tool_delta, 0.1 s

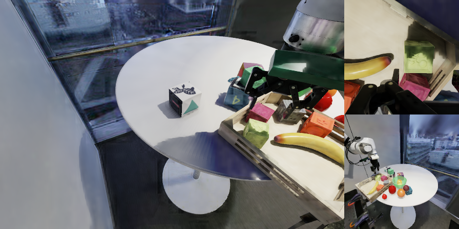R 243 289 292, 0 100 0, -91 0 41, 76. Camera 406, 1 72 69, 100 -2 0

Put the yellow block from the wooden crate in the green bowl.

R500500509500500500501
